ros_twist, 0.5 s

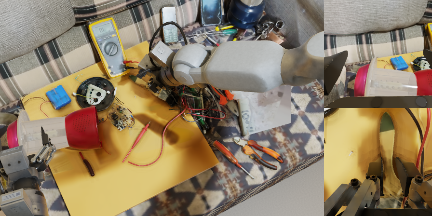R 621 -149 14, 40 24 -88, 50 -87 -1, 20. L 534 215 238, 94 -13 -30, -15 -99 -2, 98. Camera 123 51 1076, 35 -18 -92, -45 -89 0

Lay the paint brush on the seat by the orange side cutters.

right_twist: {linear: {x: -0.003, y: 0.002, z: 0.009}, angular: {x: 0.04, y: -0.06, z: 0.01}}
right_gripper: {position: 0.003}
left_twist: {linear: {x: 0.000, y: 0.000, z: 0.000}, angular: {x: 0.00, y: 0.00, z: 0.00}}
left_gripper: {position: 0.098}
